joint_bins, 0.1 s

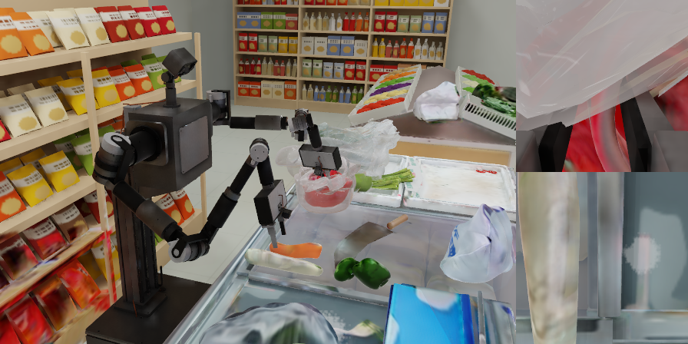R joints 156 -77 -103 -89 29 137 18, 604 -312 159, 22 1 -98, 3 -100 0, 81. L joints -1 81 -6 -84 -74 113 32, 622 231 153, 17 35 -92, -97 24 -9, 17. Torso joints 492. Base. Camera 1036 -1629 877, -33 88 -34, 93 36 0

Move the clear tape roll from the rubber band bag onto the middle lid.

128 128 128 128 128 128 128 252 128 128 128 128 128 128 129 10 128 128 128 128
